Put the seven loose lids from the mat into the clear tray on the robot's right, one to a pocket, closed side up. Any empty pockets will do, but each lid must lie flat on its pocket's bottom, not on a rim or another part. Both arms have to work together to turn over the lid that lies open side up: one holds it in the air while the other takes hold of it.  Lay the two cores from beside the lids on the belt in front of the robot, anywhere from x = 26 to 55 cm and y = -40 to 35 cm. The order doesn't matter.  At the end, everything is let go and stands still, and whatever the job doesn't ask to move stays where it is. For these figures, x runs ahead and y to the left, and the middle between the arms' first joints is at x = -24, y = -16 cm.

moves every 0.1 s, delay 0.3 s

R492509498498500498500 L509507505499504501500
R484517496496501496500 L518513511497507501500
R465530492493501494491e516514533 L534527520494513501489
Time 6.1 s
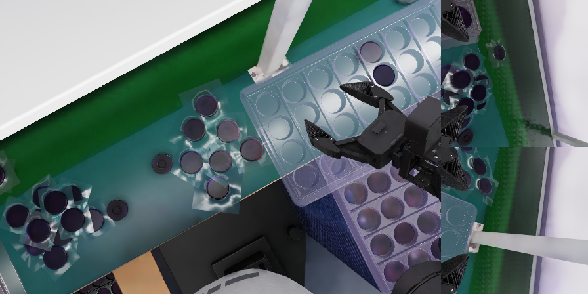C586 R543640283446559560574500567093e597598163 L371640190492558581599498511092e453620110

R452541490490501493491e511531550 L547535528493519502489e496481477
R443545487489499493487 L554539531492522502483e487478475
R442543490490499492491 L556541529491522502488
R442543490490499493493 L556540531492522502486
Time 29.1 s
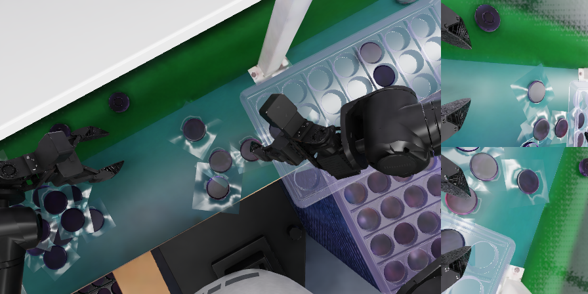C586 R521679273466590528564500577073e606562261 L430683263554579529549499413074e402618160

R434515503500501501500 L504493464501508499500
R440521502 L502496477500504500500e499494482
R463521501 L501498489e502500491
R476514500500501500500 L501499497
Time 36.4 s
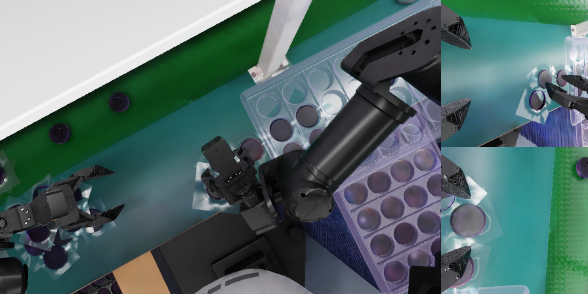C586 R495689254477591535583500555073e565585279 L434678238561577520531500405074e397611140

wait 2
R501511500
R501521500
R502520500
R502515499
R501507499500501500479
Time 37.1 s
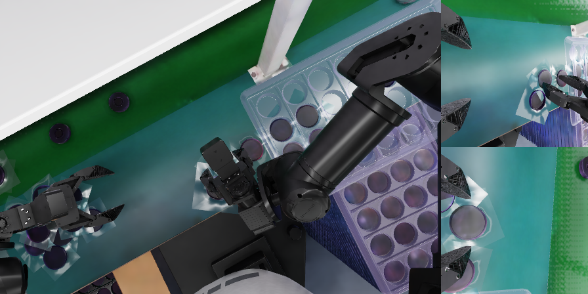C586 R495692254477591535584500555073e564587278 L434678238561577520531500405074e397611140

R501502499500501500479
R500500500500500500483
R499500500500500500490
R500500500500500500490
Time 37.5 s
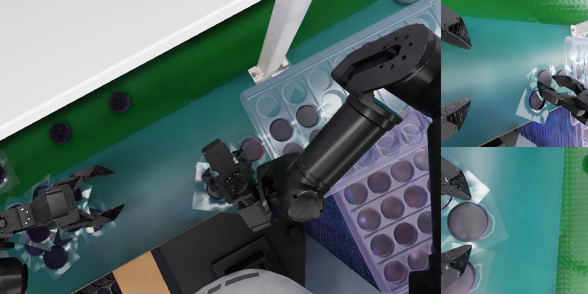C586 R495697254478591535584500554066e563590277 L434678238561577520531500405074e397611140

R500500500500500500490
hold
R500486500
R500472500
R516471506500499501490
R533477511
R553486515502497501490
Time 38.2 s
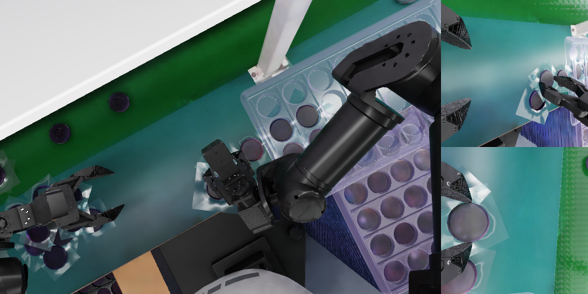C586 R495693254478591535584499555062e565588277 L434678238561577520531500405074e397611140

R557489516503494503490
R565496518503494502490
R563498519504495502490e588471433
R556498519504496502490e589490398
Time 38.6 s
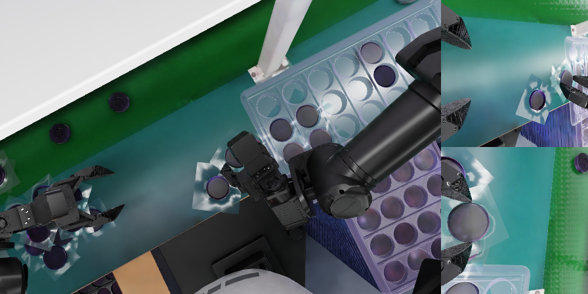C586 R509685258472589536581501559062e584577273 L434678238561577520531500405074e397611140

R537499514
R540497520504500502490
R551498520504494503490e528492409
R568501522504497502490e516484426
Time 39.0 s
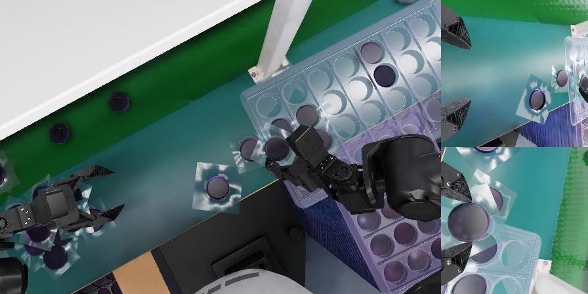C586 R532685262466587535574501567062e617567245 L434678238561577520531500405074e397611140

R567502522504496502490
R567506518503494501490
R563510516503495500490
R557511515503496501490
